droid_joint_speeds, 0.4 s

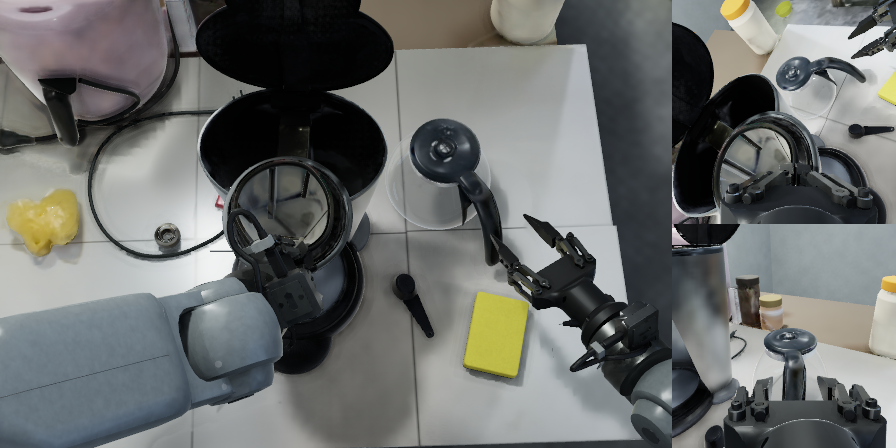R joints 51 6 -123 117 74 16 9, 507 -235 154, 80 46 -38, 49 -87 0, 53. L joints 90 73 -66 -127 -121 21 -20, 444 27 286, 57 -25 -78, -79 -43 -44, 5. Camera 121 4 1244, 35 -1 -94, -3 -100 0

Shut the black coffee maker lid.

[0.00, 0.00, 0.00, 0.00, 0.00, 0.00, 0.00, 0.40, -0.11, -0.09, 0.00, -0.01, 0.03, 0.10, 0.12, 0.82]
